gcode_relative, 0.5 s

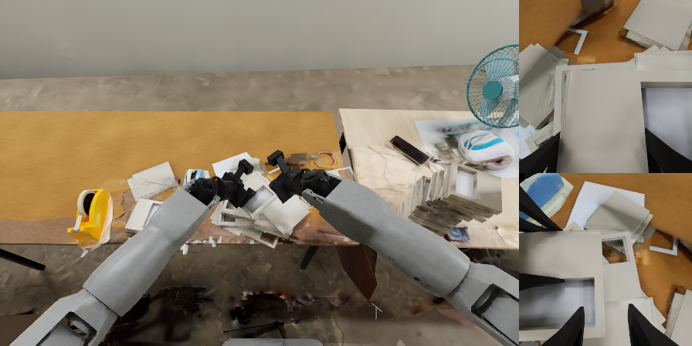R 589 13 189, 50 44 -74, 66 -75 -1, 35. L 600 107 137, 48 -52 -71, -73 -69 0, 59. Base. Head 0 56. Camera 159 61 887, 56 0 -83, 0 -100 0

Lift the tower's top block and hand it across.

T1 G91 G1 X-15.6 Y-67.5 Z21.7 A0.3 B-2.2 C-8.4 S36.1
T2 G91 G1 X-7.1 Y45.3 Z1.3 A0.0 B-0.2 C4.3 S19.1
